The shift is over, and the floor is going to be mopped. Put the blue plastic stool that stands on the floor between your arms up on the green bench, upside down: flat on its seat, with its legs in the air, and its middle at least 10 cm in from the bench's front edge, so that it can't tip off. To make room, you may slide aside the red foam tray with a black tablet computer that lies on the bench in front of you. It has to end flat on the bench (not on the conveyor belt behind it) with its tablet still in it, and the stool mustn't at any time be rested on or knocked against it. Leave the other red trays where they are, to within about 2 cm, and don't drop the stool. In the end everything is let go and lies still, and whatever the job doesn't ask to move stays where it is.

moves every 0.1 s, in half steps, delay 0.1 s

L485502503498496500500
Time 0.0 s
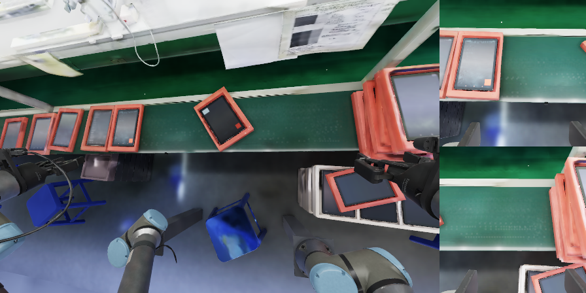C573 R564622265501587549600499498087 L334624272501588548600500499087

L443508507496488497500
L380516508493474493500
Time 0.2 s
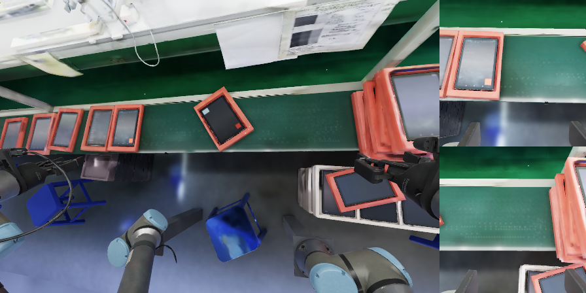C573 R564622265501587549600499498087 L332624273500588547600499500087

L320524500490460488500
L275534482489450483500
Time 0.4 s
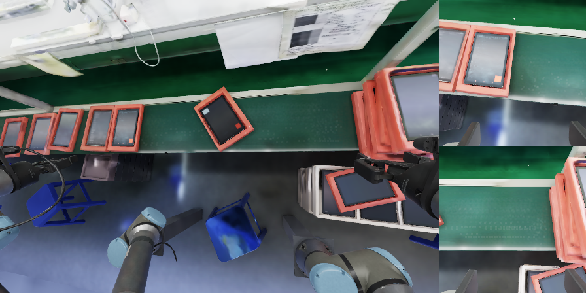C573 R564622265501587549600499498087 L320625273498589545600497509087

L248544454490444482500
L237552419490442480500
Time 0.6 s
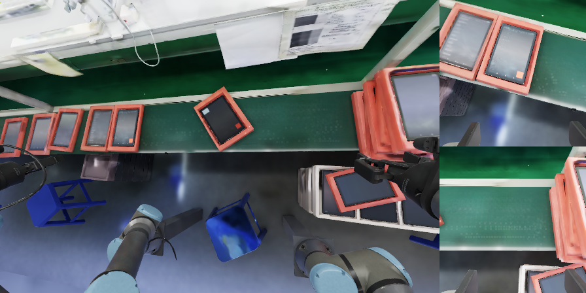C573 R564622265501587549600499498087 L299629271496591542596493526087

L245556390492442480500
L270558369494446480500
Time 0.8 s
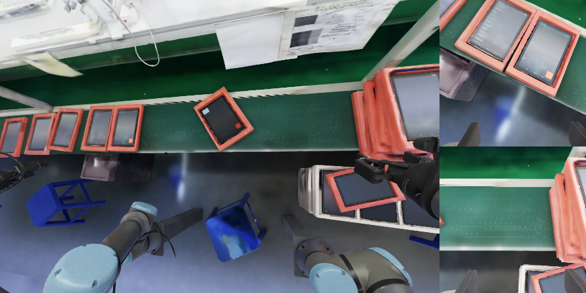C573 R564622265501587549600499498087 L281632266495592539591489539087

L309554365495454483500
L357544381497464485500
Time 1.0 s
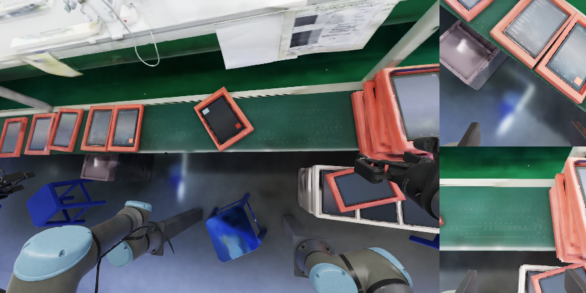C573 R564622265501587549600499498087 L254639251494593535580483558087

L415530419500478492500
L463514462501490496500
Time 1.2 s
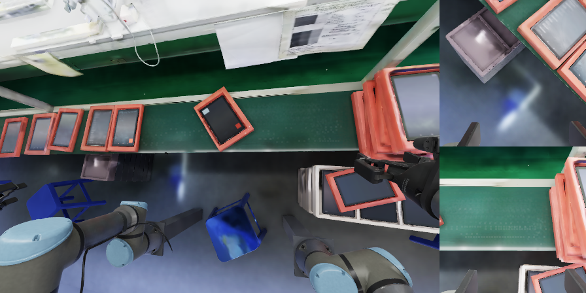C573 R564622265501587549600499498087 L244642243494594534574481565087

L490502490
L498500500
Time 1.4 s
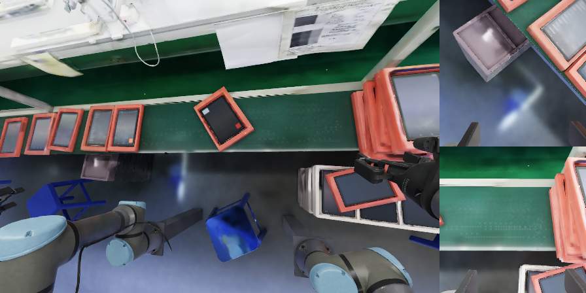C573 R564622265501587549600499498087 L239644238494594534570480568087

hold
hold
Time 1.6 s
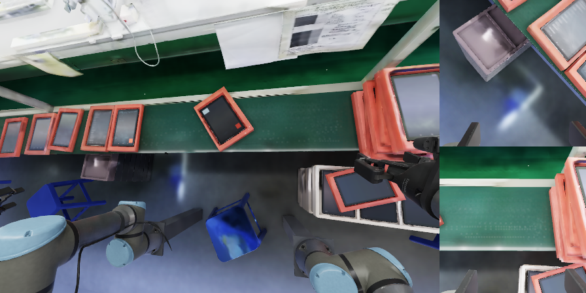C573 R564622265501587549600499498087 L239644238494594534570480568087

hold
R493506507
R470520526496496499500
R431542555491492496500
R390568579483488492500
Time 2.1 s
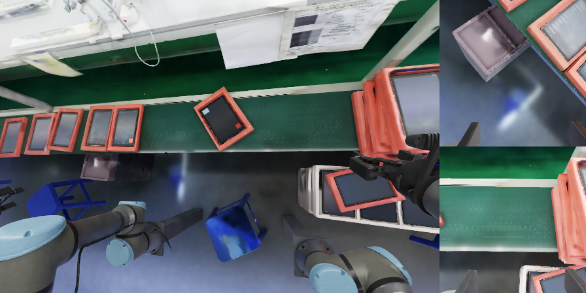C573 R562623267501587549600499499087 L239644238494594534570480568087

R348590591482484490500
R310616590480480486500
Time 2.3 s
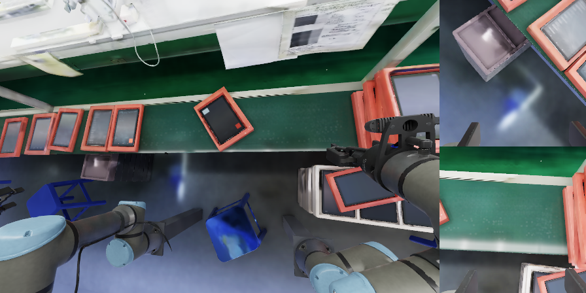C573 R550631276502590543600496504087 L239644238494594534570480568087

R272638576481476482500
R243662549482476476500
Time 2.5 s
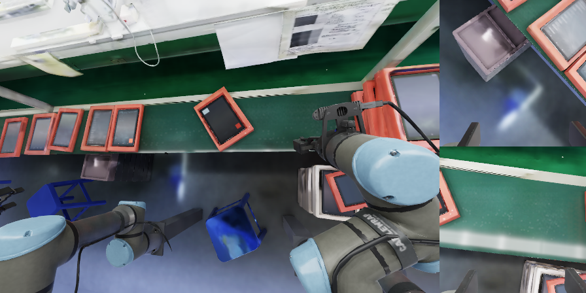C573 R537638282502592539599494509087 L239644238494594534570480568087

R330610522489484483500
R321620496491482482500
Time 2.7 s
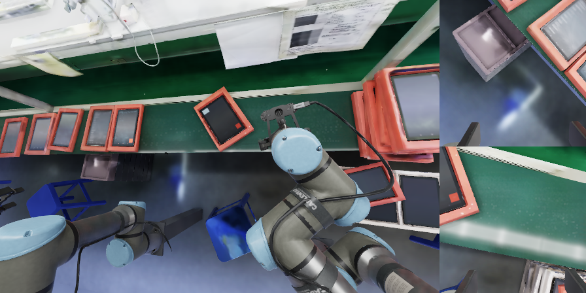C573 R509656288507594533597486519087 L239644238494594534570480568087

R294642468494478478500
R317628468496480481500
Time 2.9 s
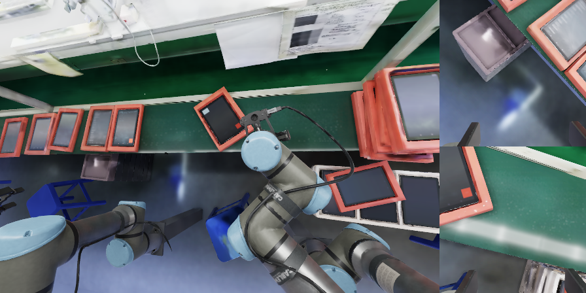C573 R495665287510594531595481524087 L239644238494594534570480568087

R332630445498482479500
R321650416501478476500
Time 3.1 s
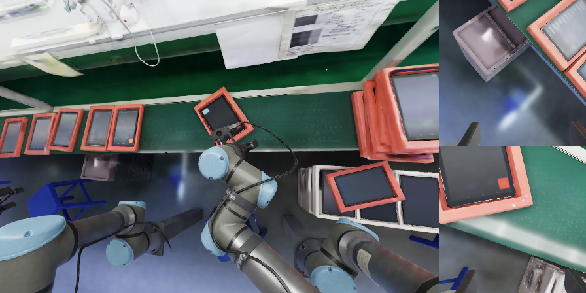C573 R477678284515594531592475531087 L239644238494594534570480568087

R343632421501480478500
R368624409506480481500
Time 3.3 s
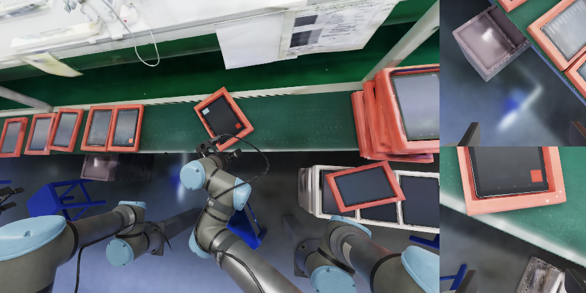C573 R460693275520592532587468538087 L239644238494594534570480568087

R372634390508478481500
R344676345511470476500
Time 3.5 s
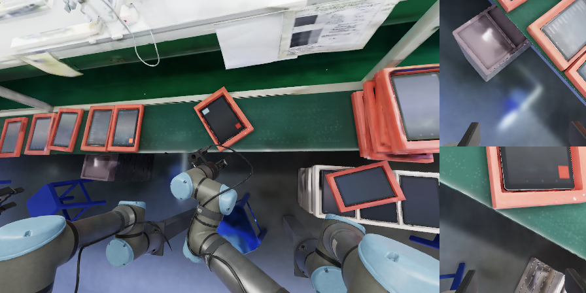C573 R454698272522592534585465540087 L239644238494594534570480568087

R385654356512474480500
R418626375511478484500
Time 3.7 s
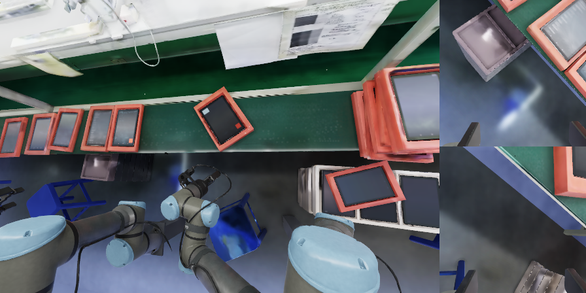C573 R436718254526588541576455548087 L239644238494594534570480568087

R446594403510482490500
R471556441507490493500
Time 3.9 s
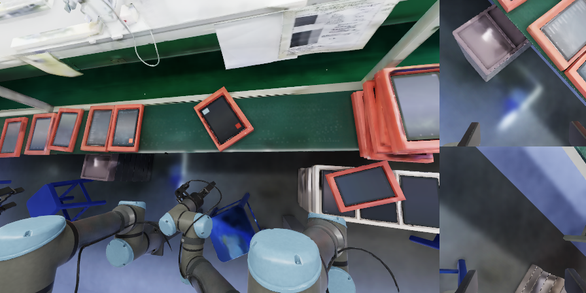C573 R429729243527585546570450551087 L239644238494594534570480568087

R487524475503496496500
R497506495
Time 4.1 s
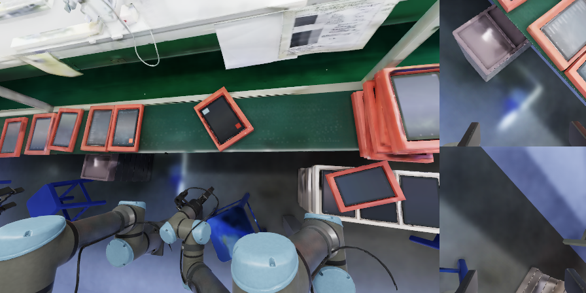C573 R426734238527583548567448552087 L239644238494594534570480568087

hold
hold
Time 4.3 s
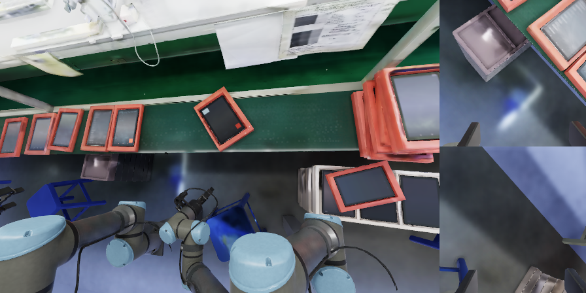C573 R426734238528583548567447552087 L239644238494594534570480568087

hold
R502506500
R505522497495508497500
R508544489487518491500
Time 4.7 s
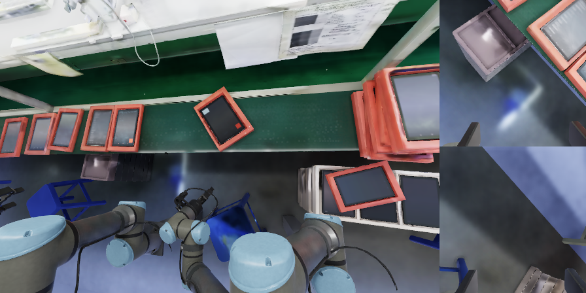C573 R426735238528583548567447552087 L239644238494594534570480568087

R514566482479530483500
R521584476474538478500
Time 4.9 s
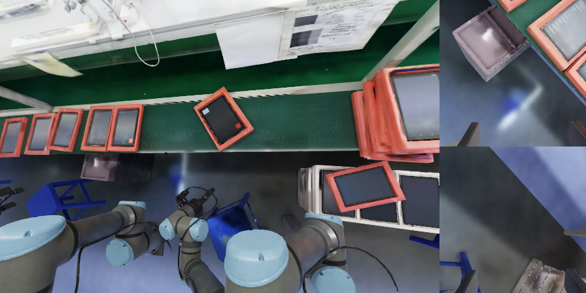C573 R427739237534584542569447550087 L239644238494594534570480568087

R528596471471548474500
R532602462468558469500
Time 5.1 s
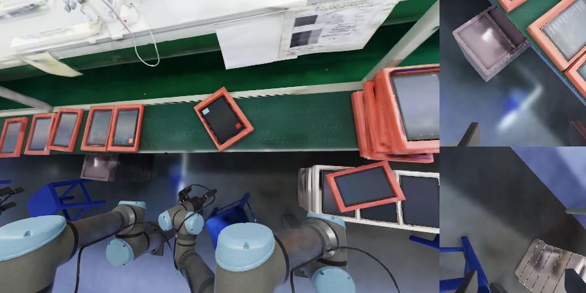C573 R429747234545584529571446546087 L239644238494594534570480568087

R532602455466566465500
R531600447467574461500
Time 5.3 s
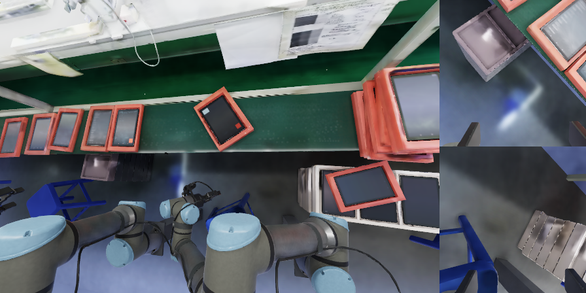C573 R432757231557581511573443538087 L239644238494594534570480568087

R528596444468578457500
R520588443469584453500
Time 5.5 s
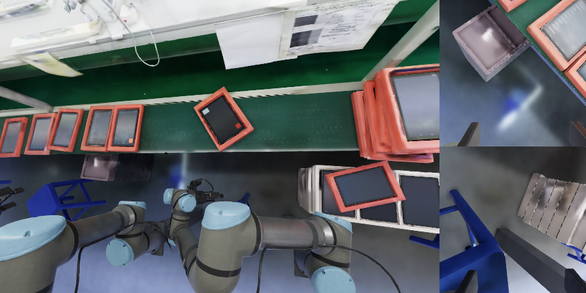C573 R435766226567573488573437526087 L239644238494594534570480568087

R509582447470586449500
R498574453472586445500
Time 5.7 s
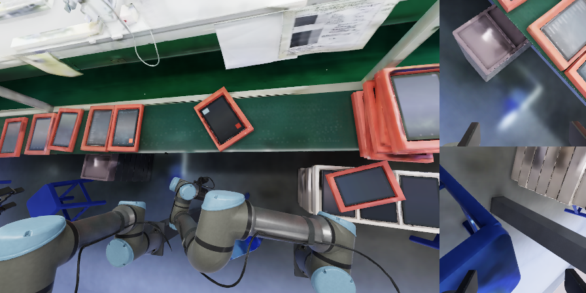C573 R437774220571560462568428514087 L239644238494594534570480568087

R485570462475584444500
R477566473477582444500
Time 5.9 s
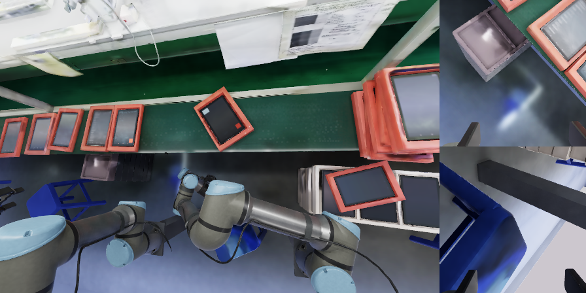C573 R437779217568547444560420506087 L239644238494594534570480568087

R471566484479578445500
R469564494480570447500
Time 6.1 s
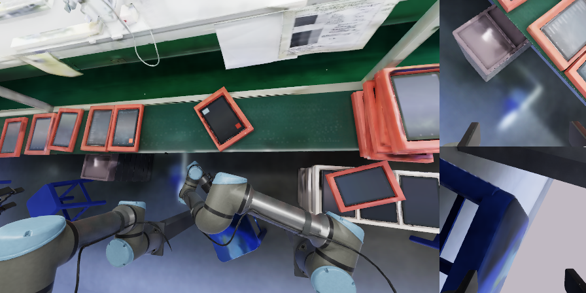C573 R434786214554527420541409497087 L239644238494594534570480568087

R467562503482562449500
R469556510485554456500
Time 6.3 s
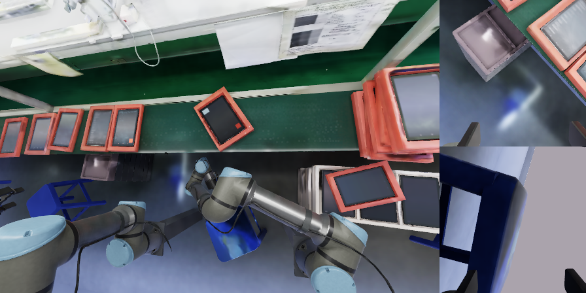C573 R432791213542517411528404495087 L239644238494594534570480568087

R477550514487544465500
R483538511491532474500
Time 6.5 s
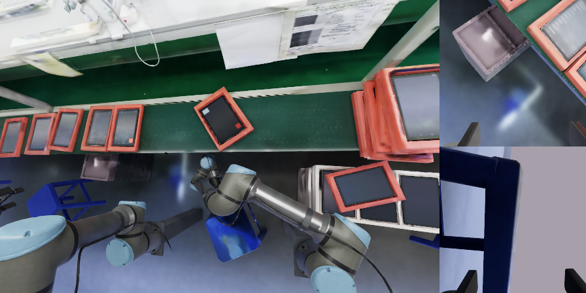C573 R428797214524505403510401497087 L239644238494594534570480568087

R491524506493518482500
R495510503498508491500
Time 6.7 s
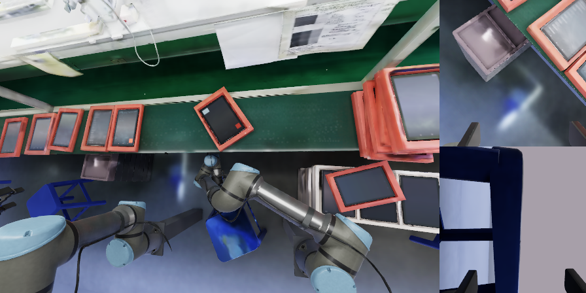C573 R427800215515501401502400499087 L239644238494594534570480568087

hold
hold
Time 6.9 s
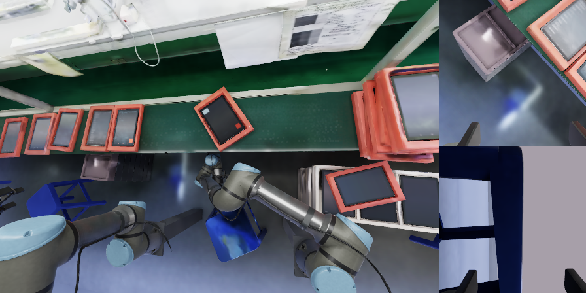C573 R426801215513500401500400500087 L239644238494594534570480568087

hold
hold
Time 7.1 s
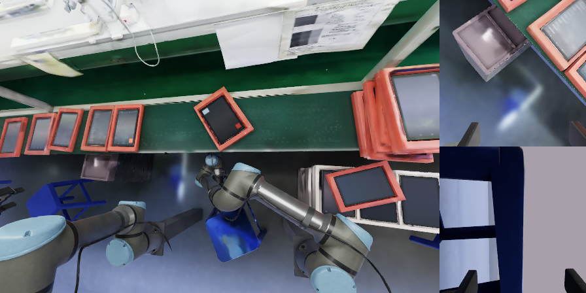C573 R426801215513500401500400500087 L239644238494594534570480568087

R502502490500500500484
R504504478500502500484
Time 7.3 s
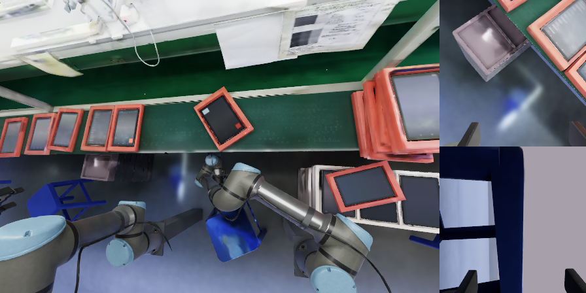C573 R426801215513500401500400500087 L239644238494594534570480568087

R506506469500502502485
R506506469
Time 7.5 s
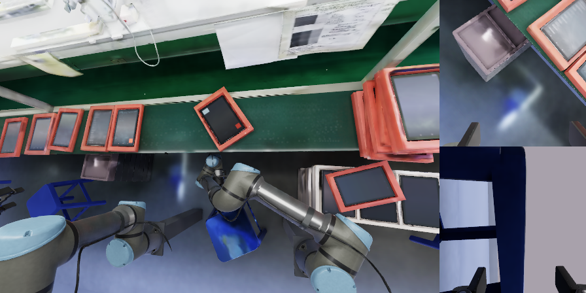C573 R427802213512500401500400500072 L239644238494594534570480568087

R508508469
R508508471
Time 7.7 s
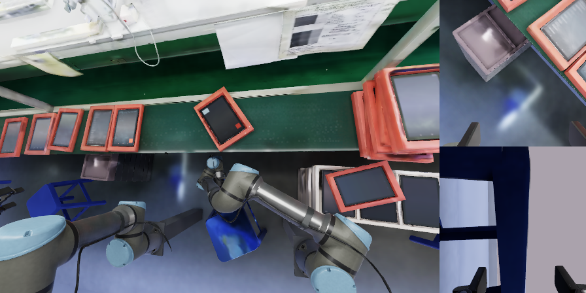C573 R428802210511500401500400500071 L239644238494594534570480568087

R506506469
R506506469
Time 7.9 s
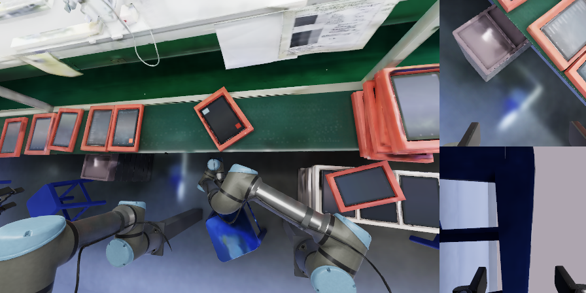C573 R429803208511500401500400500071 L239644238494594534570480568087

R506506469
R506504471
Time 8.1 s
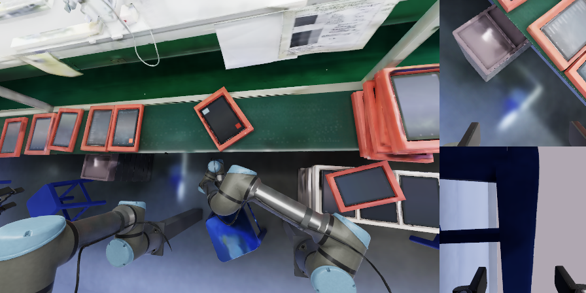C573 R429804205511500401500400500071 L239644238494594534570480568087

R503502468
R503500468
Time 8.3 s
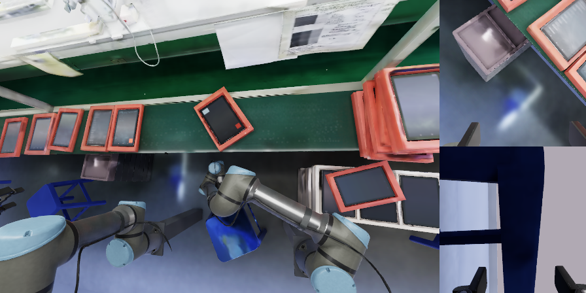C573 R430804203511500401501400500071 L239644238494594534570480568087

R503500466
R503498468
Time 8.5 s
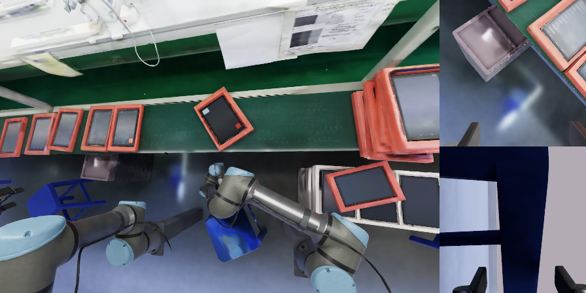C573 R430804199511500401501400500071 L239644238494594534570480568087

R503498468
R500498480
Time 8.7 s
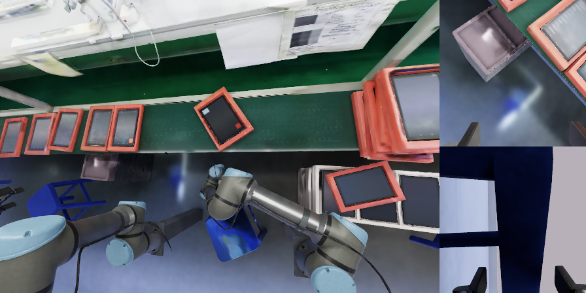C573 R431804196511500401500400500071 L239644238494594534570480568087

R502500482
R500500482
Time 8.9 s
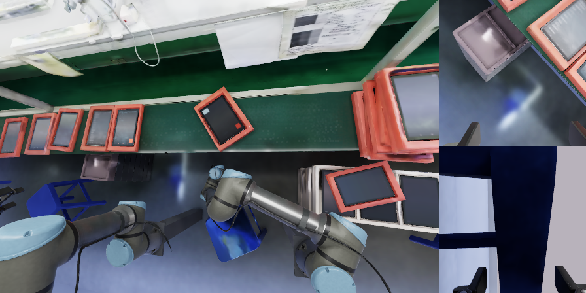C573 R431804194511500401500400500071 L239644238494594534570480568087

R501500476
R501498478
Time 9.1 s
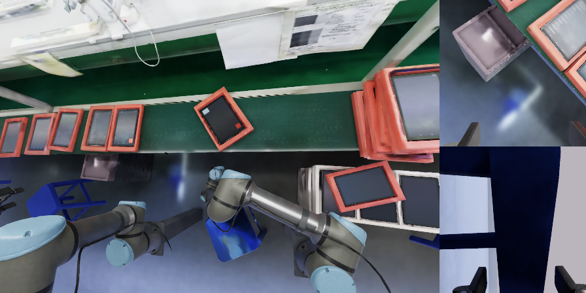C573 R431804193511500401500400500071 L239644238494594534570480568087

R502498482
R500498490500500500460
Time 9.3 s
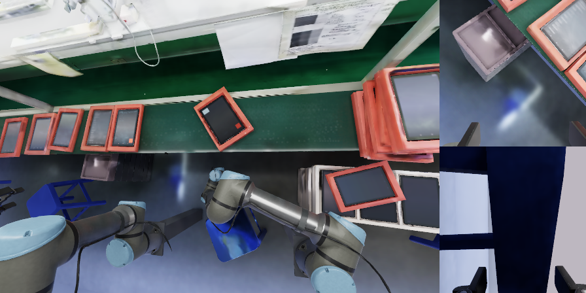C573 R431804191511500401500400500071 L239644238494594534570480568087

R499498496500500500460
R500496500500500500460
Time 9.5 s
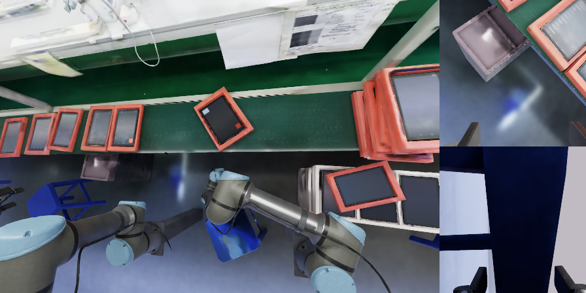C573 R431804190511500401500400500071 L239644238494594534570480568087

R500496500500500500460
R500496500500500500460
